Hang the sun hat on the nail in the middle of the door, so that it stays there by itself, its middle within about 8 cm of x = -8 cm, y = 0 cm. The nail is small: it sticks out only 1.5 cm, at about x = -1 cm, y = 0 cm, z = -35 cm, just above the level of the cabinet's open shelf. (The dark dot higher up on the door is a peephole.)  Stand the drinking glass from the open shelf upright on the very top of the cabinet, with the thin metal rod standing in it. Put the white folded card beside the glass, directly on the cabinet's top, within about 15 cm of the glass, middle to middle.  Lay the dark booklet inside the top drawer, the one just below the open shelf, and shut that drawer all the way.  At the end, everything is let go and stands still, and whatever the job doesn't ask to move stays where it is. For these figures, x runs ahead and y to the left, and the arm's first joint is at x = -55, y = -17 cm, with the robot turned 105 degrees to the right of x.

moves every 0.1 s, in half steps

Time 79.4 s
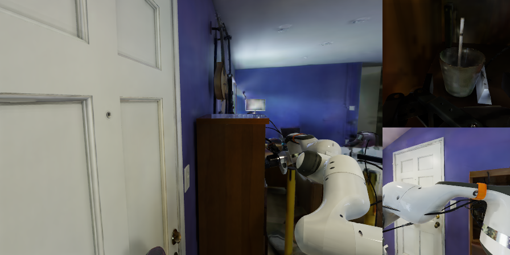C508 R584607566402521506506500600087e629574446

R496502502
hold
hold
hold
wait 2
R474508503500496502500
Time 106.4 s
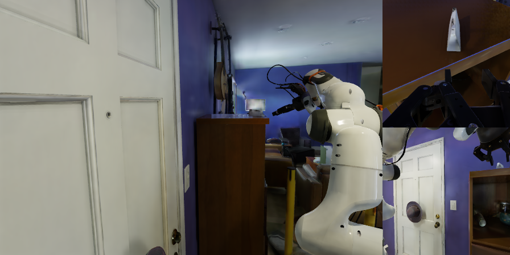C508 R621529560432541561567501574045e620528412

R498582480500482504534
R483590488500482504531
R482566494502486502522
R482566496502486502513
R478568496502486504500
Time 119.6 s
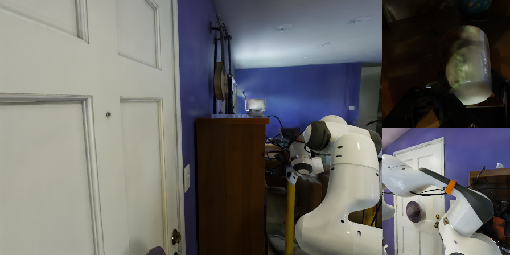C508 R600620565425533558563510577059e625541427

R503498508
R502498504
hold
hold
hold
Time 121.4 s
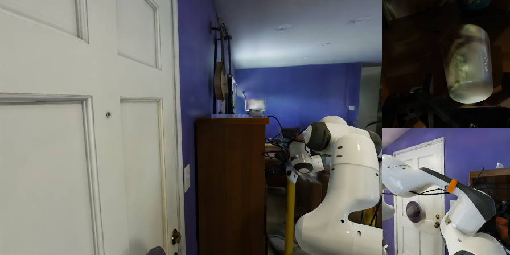C508 R601620566425537555562513577088e625542427

R489500509469490483500
R489500513468490481500
R489502515466490479500
R490506515466490479500
R492510519468488481500
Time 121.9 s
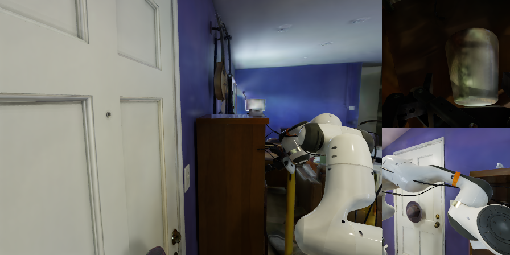C508 R599619565427555541559521578088e622542429

R492514521468488481500
R494516525468488481500
R493518527468488481500
R491516529468488481500
R491516531468488481500
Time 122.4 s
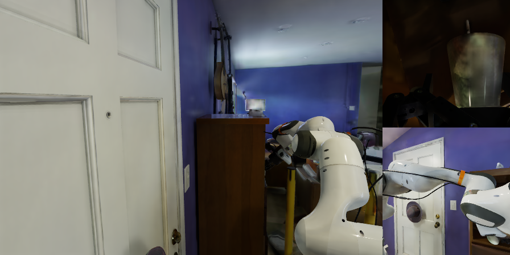C508 R598620565432570521556532576088e619549436

R489516533470490481500
R491516533481492486500
R493516531491496491500
R496514526
R496510520
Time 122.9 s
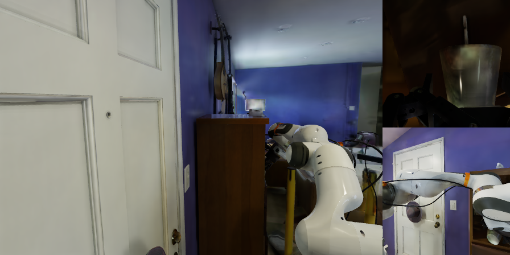C508 R597621567437577508556538573088e618561444

R494506516
R493504513
R491504511
R493502507
R498500504
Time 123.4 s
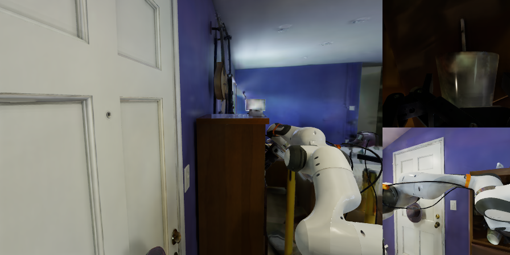C508 R596622569438578508556537574088e617564446

hold
R504498498
hold
hold
hold
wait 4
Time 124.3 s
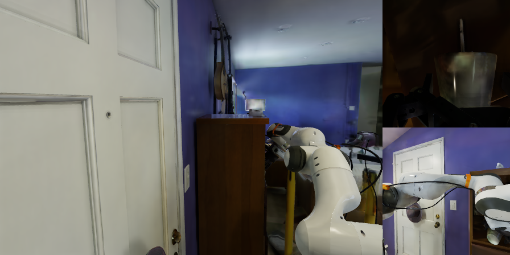C508 R596622569438578508556537574088e617565446

R498498496500500502488
R495498493500500502488
R495498493500500502483
R493498493500500502493
R492498495500500502486
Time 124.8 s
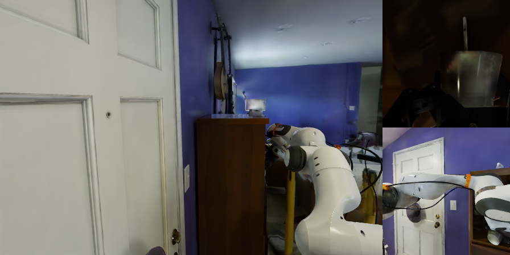C508 R597622569438578508556537574067e617565446

R492498495500500502493
R492498495500500502479
R492498495500500502479
R492498495500500502479
R494498495
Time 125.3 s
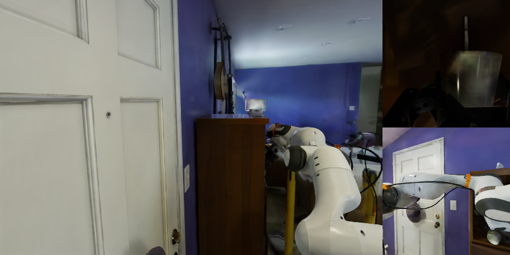C508 R596622569438578507556538574066e617564446

R496494498506500505490
R500492502511502509490
R502488504517502512490
R501486506521502514490
R501484506525502516490
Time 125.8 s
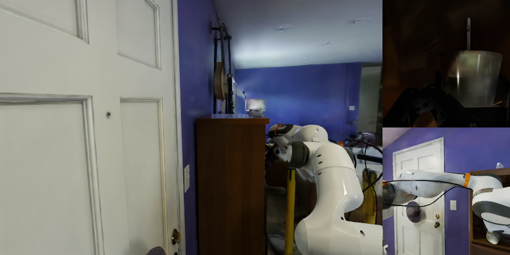C508 R595621568433574512554537576066e618560444

R499482506526504519490
R499480506530504521490
R499480506532504521490
R501478506534506521490
R501478506536506524490
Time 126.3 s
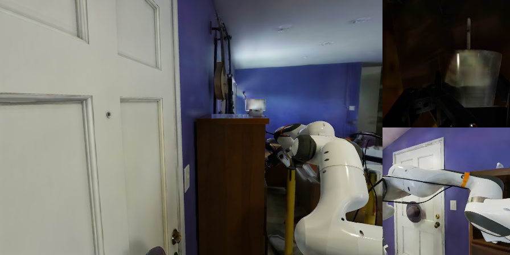C508 R594619569424560524550532580066e621553439

R501478506536506524490
R503478506536506522490
R505476507536508522490
R507474509536508522490
R509474511536508524490
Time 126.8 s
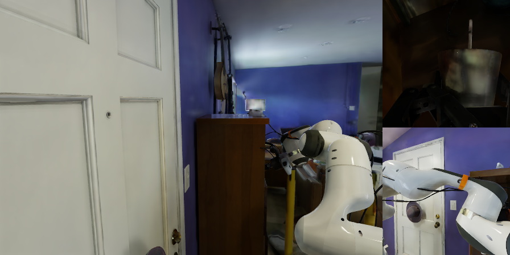C508 R593617568416541535547524585066e626550435

R511470511536510524490
R513468513538510524490
R513466515538510524490
R515466515538510526490
R514466517540510526490
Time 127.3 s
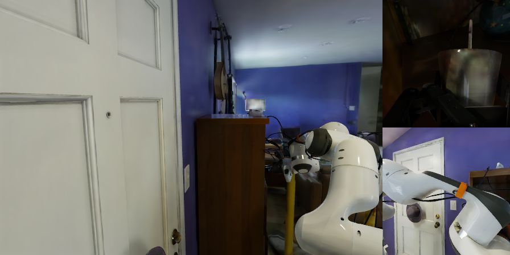C508 R592614568413520545548514587066e630550432

R516466518540510528490
R517466516539508530490
R519466516539506530490
R522466518539506530490
R524470520530506523490
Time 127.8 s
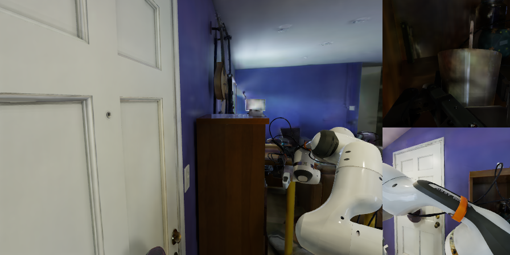C508 R591611567413498549549505587066e635552432

R526474523521506514490
R524476522513504509490
R524474522511504507490
R524474522510504505490
R526476523510504505490
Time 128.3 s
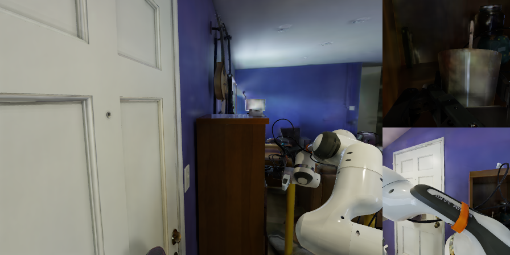C508 R591610568413493549549502587066e637554432

R524480520508504505490
R519488516506502505490
R509498511
R501504506
R498504504
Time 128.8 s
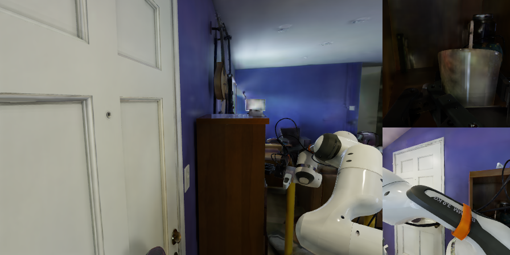C508 R595608570414489550550501586066e638556433

R496502502
R494498501
R494498499
R496498500
hold
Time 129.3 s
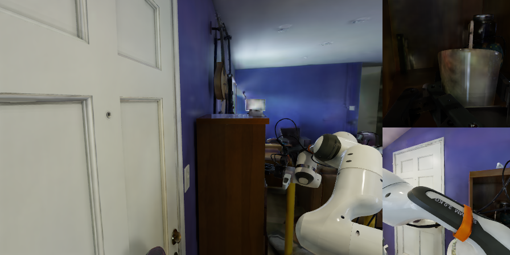C508 R594608570414488550550501586066e638557433

hold
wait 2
R524488484500506500490
R549476473502510500490
R549476469502510500490
R567456446502514502490
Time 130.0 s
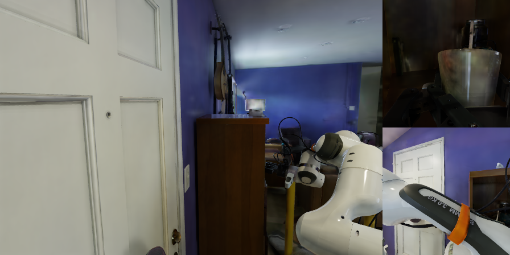C508 R600605570416487553554500584066e639554431

R579438429502516504490
R582414416504518504490
R581398407502520502490
R563384406502518502490
R547378408500518500490
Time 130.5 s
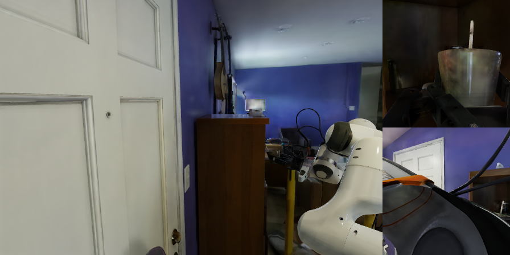C508 R617586560424480562563499577066e639542418

R526372418498512500490
R515370427496508502490
R504364442496500504490
R498362454496496504490
R495360463497492506490
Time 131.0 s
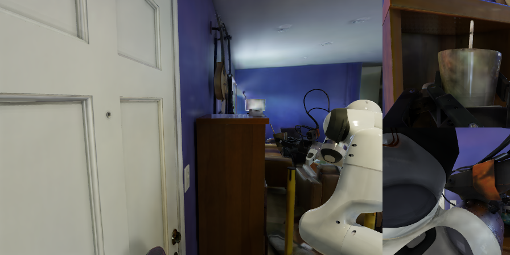C508 R622559551426478564565498576066e630529406

R495358473497490506490
R498354482497488506490
R499352488499488506490
R501350490499486508490
R501350490499486508490
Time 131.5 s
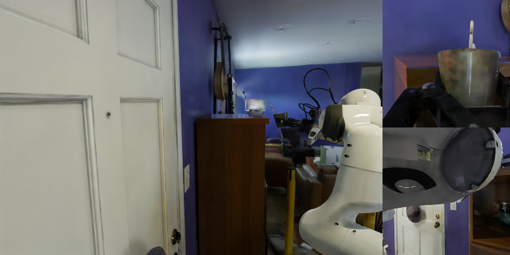C508 R620533549423476559561498579066e624525402

R482368496501480508490
R463386505503476510490
R440430514503472510490
R425466525503468512490
R445494525503474510490
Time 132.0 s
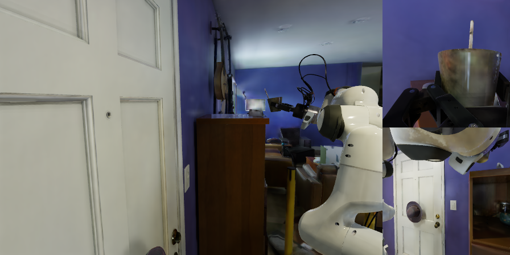C508 R611511548417470547550498586066e624526404

R449512525503474510490
R456516524503476508490
R458516520503478506490
R462518518504480504490
R468520515504482504490
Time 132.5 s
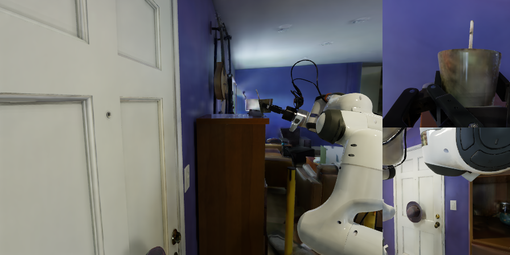C508 R598513551414463534537499593066e627531412

R479520512504486502490
R491524511502490500490
R499526508502494498490
R503526506
R504526504
